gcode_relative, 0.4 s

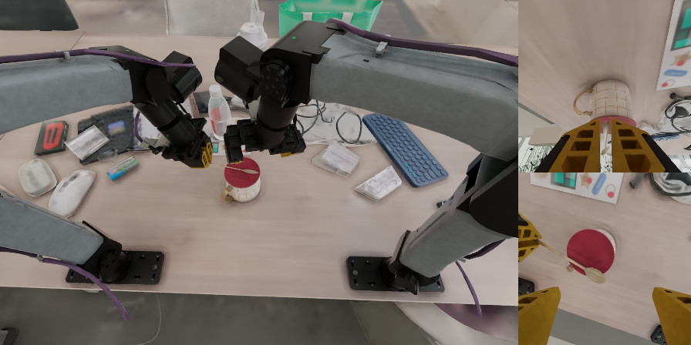R 207 -7 166, 12 16 -98, 27 -95 -12, 92. L 221 122 113, -9 -35 -93, 97 -23 -1, 6. Camera -70 -8 566, 50 1 -86, 2 -100 1

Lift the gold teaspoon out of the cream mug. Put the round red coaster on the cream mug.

T1 G91 G1 X-0.3 Y-0.8 Z-1.5 A-0.2 B0.1 C0.1 S93.0
T2 G91 G1 X0.2 Y0.4 Z-0.3 A0.0 B0.0 C0.0 S0.0
